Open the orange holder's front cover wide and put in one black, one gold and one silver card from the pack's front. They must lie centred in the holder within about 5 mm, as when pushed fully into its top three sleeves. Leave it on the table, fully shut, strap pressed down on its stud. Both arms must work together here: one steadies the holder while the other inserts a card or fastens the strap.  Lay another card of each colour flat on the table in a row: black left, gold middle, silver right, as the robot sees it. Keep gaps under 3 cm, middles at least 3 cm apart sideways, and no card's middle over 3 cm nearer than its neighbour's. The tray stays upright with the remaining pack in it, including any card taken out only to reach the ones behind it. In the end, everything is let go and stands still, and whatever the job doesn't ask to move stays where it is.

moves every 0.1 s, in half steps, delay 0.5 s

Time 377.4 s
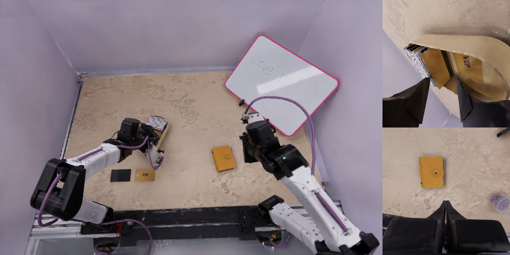C562 R549692328488581558598501520000 L452724362539577551447564444050

L503498504
L503498504
L503498504
L503496506
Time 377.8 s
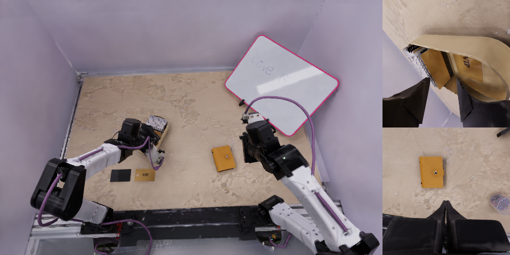C562 R549692328488581558598501520000 L452724362538577551447563444050

L503494504
L503494504
L503494504
L503494504
L503494504
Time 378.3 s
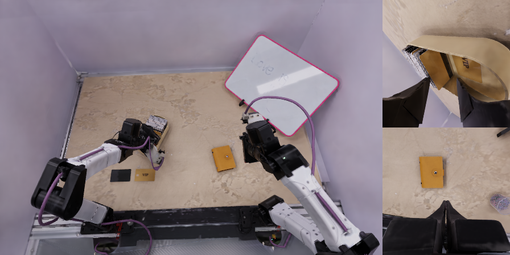C562 R549692328488581558598501520000 L452725361538577551447563443050

L501494504
L501494504
L501496504
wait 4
L500500500500500500495
L500500500500500500495
L500500500500500500492
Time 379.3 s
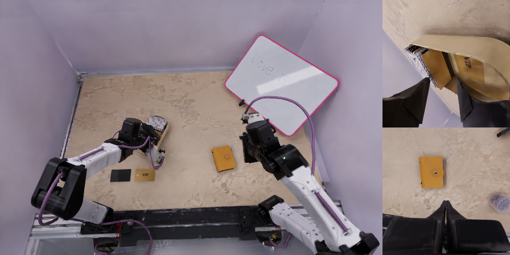C562 R549692328488581558598501520000 L452724362538577551447563444050

L500500500500500500492
L500500500500500500492
L500500500500500500492
L500500500500500500492
L500500500500500500493
hold
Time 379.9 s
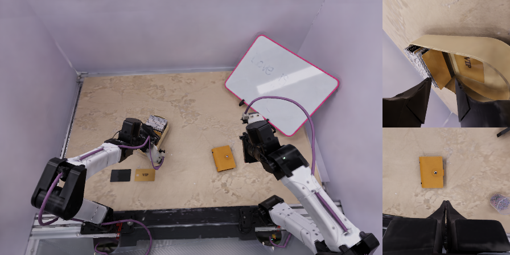C562 R549692328488581558598501520000 L452724362538577551447563444042

hold
L500502498
L499504496
L500502498
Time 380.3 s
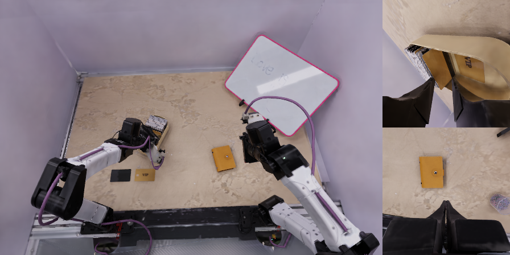C562 R549692328488581558598501520000 L452724362538577552447564444031

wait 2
L500502498
L500502498
L497504492
L496504488
L496504486
L493506483
L493508481498500500495
L493508479498500500495
L493508479498500500492
L493510479496500503495
L493510479
L493508479
L493506479494500503515
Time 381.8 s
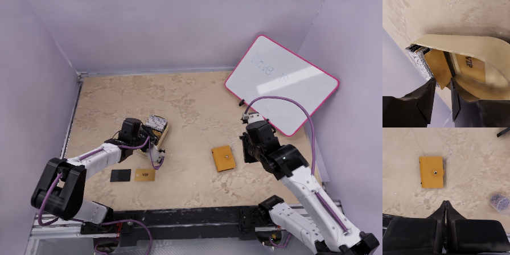C562 R549692328488581558598501520000 L453724362538576552447564445027

L493504481494500503514
L496502488496500501510
L499498496
L500496500
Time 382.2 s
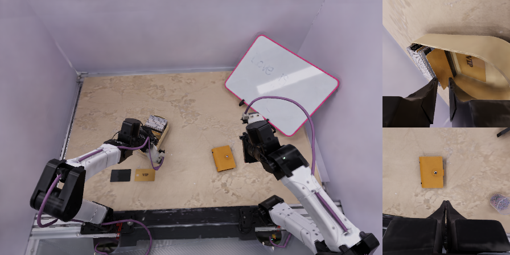C562 R549692328488581558598501520000 L452723362538576553447565445021

L500494500
L500494500
L500494500
L500494500
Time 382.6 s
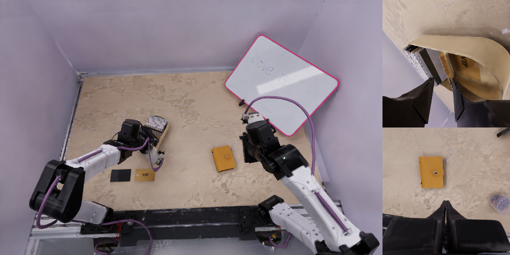C562 R549692328488581558598501520000 L452724360538577551446563444035

L500494500
L500494500
L500494502
L500494502
L500494502
L500494502
L500496502
hold
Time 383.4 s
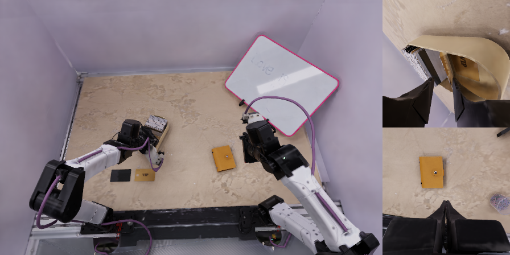C562 R549692328488581558598501520000 L452724360537578550446563443035

hold
hold
L504504499495496495500
L508508499490494489500
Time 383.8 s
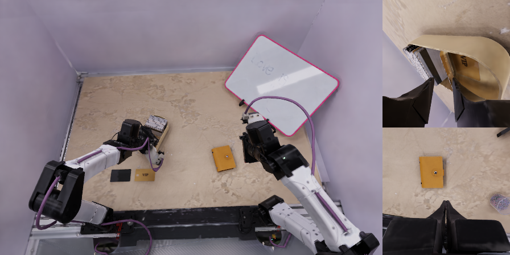C562 R549692328488581558598501520000 L452724360538577551446563444035

L512510496483490482496
L512512496480488479500
L513512494478486477492
L511518490474486478493
L508522487472484478492
L506522487472484478492
L506522485472484478492
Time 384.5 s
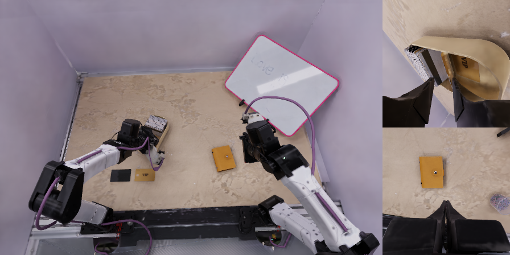C562 R549692328488581558598501520000 L453723360541577549451564441032

L506520485472484476492
L504518489477488481494
L503516493482490489500
L501516496487494494494
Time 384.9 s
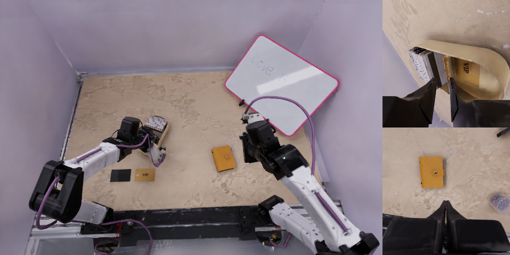C562 R549692328488581558598501520000 L455723359545576546459564435023

L500516498489496496495
L500516498489496498495
L500516498491496497495
L498514498493496497500
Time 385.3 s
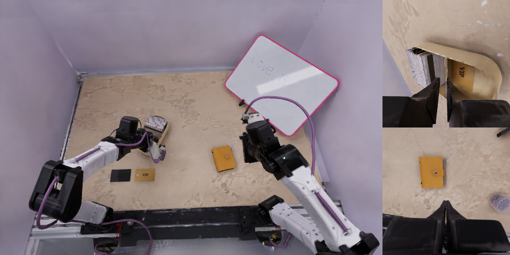C562 R549692328488581558598501520000 L456723357550576542468561428013

L500508500
L500506500
L500506500
L500506500498500500506
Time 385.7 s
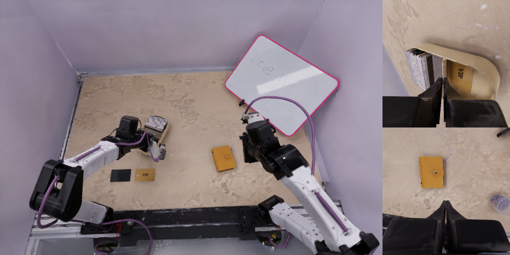C562 R549692328488581558598501520000 L456724357550576541470560425002

L498506500
L498506500
L498506498
L497506496
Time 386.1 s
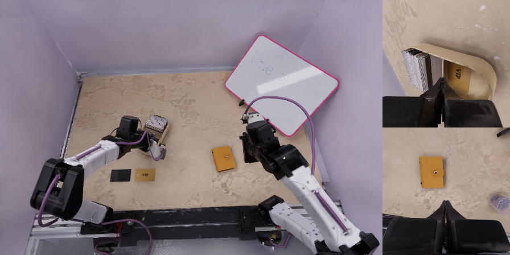C562 R549692328488581558598501520000 L456725357551576540471559424000

L497506496
L497506496
L497506496
L497506496
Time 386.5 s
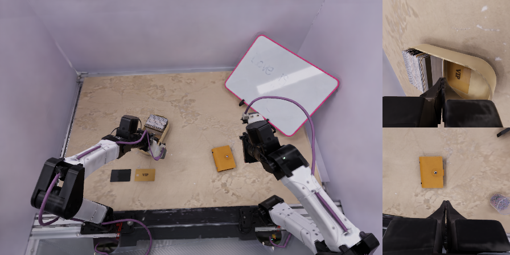C562 R549692328488581558598501520000 L456725357551576540472559424000

L497506496
L497506494498500502516
L495508493498500502516
L494508491498500502513
L494502491
L491492481
L489482471
L487464468
L487444470
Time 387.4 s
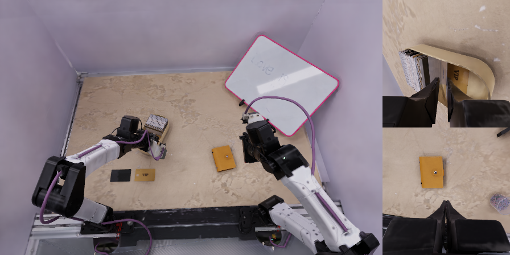C562 R549692328488581558598501520000 L456726357551577539472558423016

L490432477
L493430483
L497444507512506510534
L498454529523512519534
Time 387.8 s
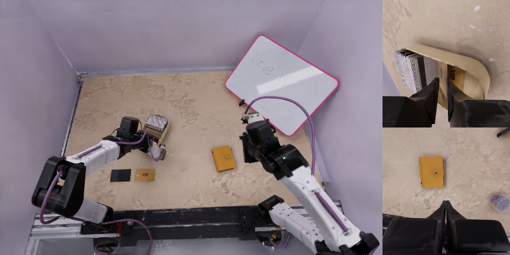C562 R549692328488581558598501520000 L455727355551578538472556422016

L496466541530516526524
L495474543531516529500
L499476545531516529500
L504472538528514522500
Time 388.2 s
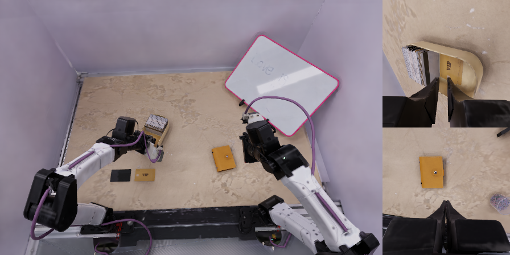C562 R549692328488581558598501520000 L454720352550578538472556422021

L506468536527514520500
L506466536527512518500
L508468537527514518500
L508468537527514518500
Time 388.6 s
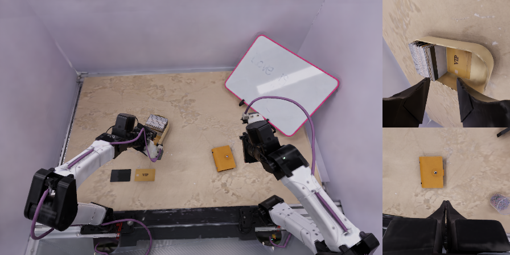C562 R549692328488581558598501520000 L453718356546579541464558427050

L508468537527514518500
L508466535525512516500
L509466529522510513500
L510468523520508509500
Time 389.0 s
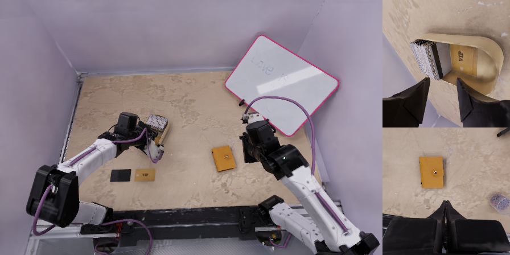C562 R549692328488581558598501520000 L452718359541580544457560432050

L509468519517506505500
L511470517515506506500
L510472515515506506500
L508474513513504504500
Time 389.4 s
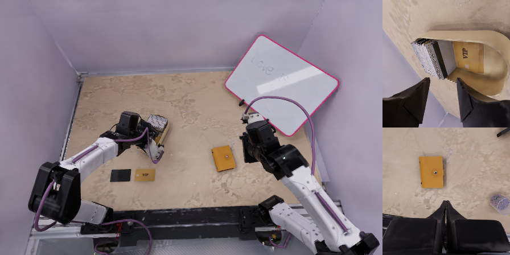C562 R549692328488581558598501520000 L452718362538580546450560438050

L504478510511502502500
L501482508506500501500
L501486504
L502488502
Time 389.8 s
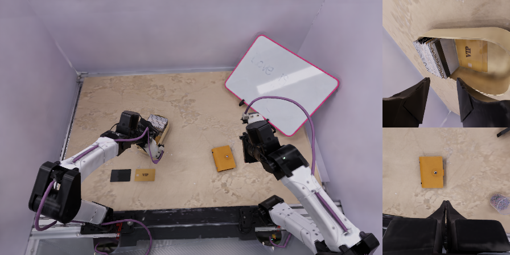C562 R549692328488581558598501520000 L453717363538579548448561440050

L500492498
L500496498
hold
L499502496
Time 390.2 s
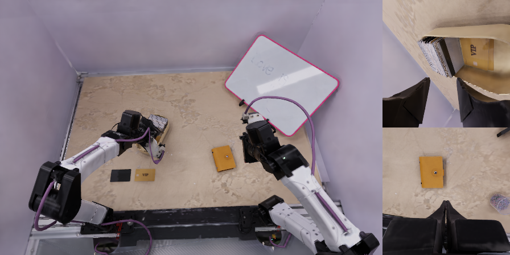C562 R549692328488581558598501520000 L453715365537578551446562443050

L499504496
L499504496
L499504496
L499504496
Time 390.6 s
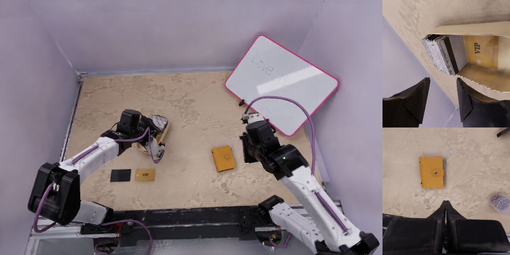C562 R549692328488581558598501520000 L453714365537577552447563444050

L499504496
L499504496
L499504496
L499504496
L500504498
L500504498
L500504498
L493504479485502508495
L486504462470502517495
L480502449459504523492
L477500443456504527492
L469514432448506532492
L463530421443506537492
L461542419439506538492
L461548417438506540492
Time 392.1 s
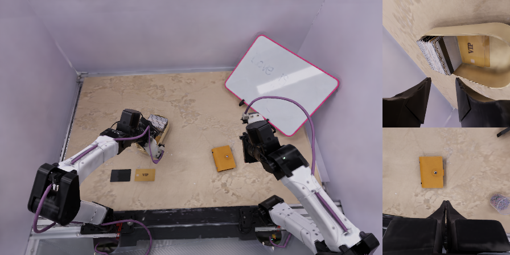C562 R549692328488581558598501520000 L453714362535582546445558440045

L464558425440506540492
L468566436441506538492
L472584452456504529492
L476596465469504521492
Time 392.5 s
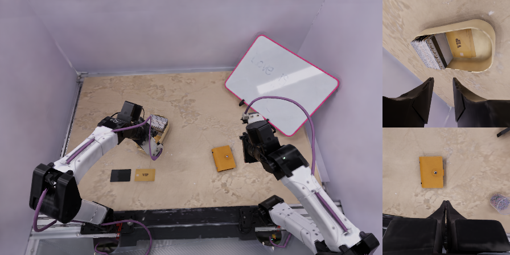C562 R549692328488581558598501520000 L451710357527592530438540432034

L473572470482502515492
L469552471487504510492
L470532476493504509493
L471522480495502507494
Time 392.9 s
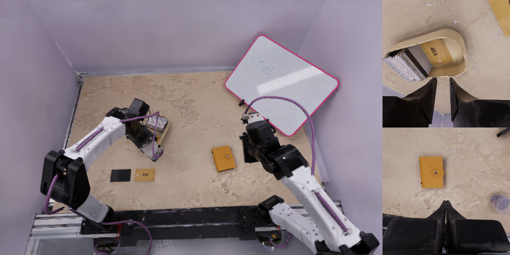C562 R549692328488581558598501520000 L448716349514599506433514427023

L471514482497502507495
L469508485499500504495
L467504485
L467506483
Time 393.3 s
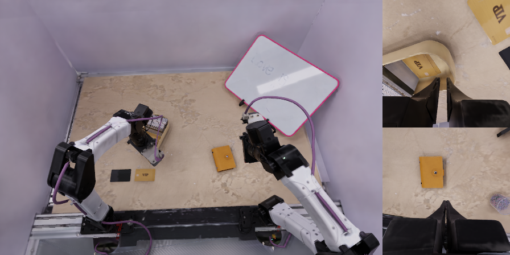C562 R549692328488581558598501520000 L446725345509600497432504427012

L467508481495502507500
L468510477493502507500
L466512475493500507500
L463512471493500507500
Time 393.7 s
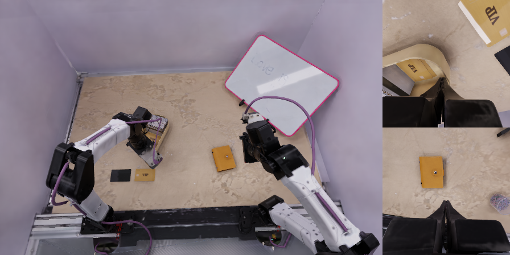C562 R549692328488581558598501520000 L445726344509600497431503427000

L465512471491498507500
L467514473489500508500
L483512482489500508500
L496510490489500508500
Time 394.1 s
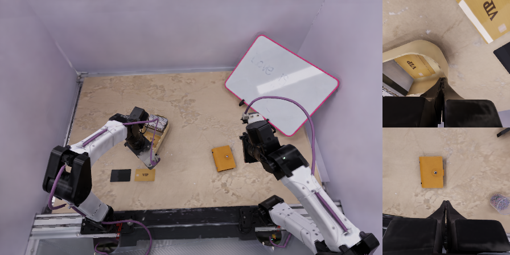C562 R549692328488581558598501520000 L443725344509600499431506428000

L496476488489498508500
L492440489489498508500
L495426495502498500540
L497428494513498492540
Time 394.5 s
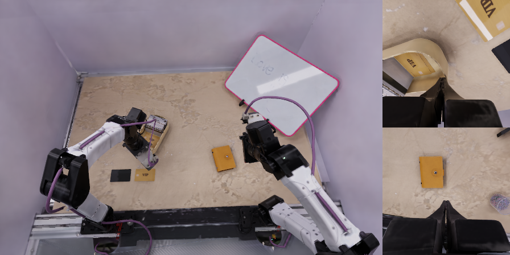C562 R549692328488581558598501520000 L442725343510600500431507428000

L497436492524496484540
L502440498531496479512
L509456509534498474508
L517468528536498472500
